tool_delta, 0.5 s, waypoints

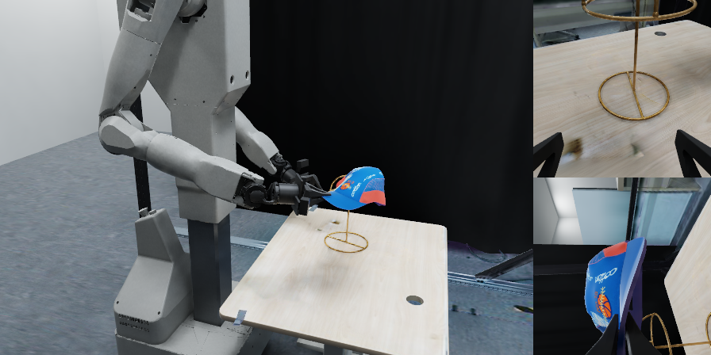R 171 495 1208, 98 11 15, -10 99 -3, 5. L 178 663 1631, 64 28 -71, -74 0 -67, 89. Base. Camera 785, 0 34 94, 100 0 0

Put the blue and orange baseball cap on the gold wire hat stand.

R454456515498494500495 L447518544494504501500 B500500500
